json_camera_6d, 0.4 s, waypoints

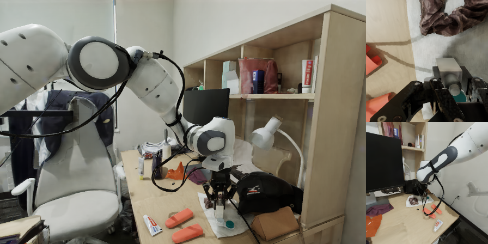R 141 328 701, -3 99 13, 100 2 9, 31. Camera 461, 2 -99 -13
{"arm": {"position": [0.141, 0.328, 0.701], "rotation": [-0.084, -0.130, 0.988, 0.996, 0.016, 0.087], "gripper": 0.031}}

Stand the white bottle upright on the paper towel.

{"arm": {"position": [0.139, 0.318, 0.700], "rotation": [-0.086, -0.129, 0.988, 0.996, 0.010, 0.088], "gripper": 0.056}}
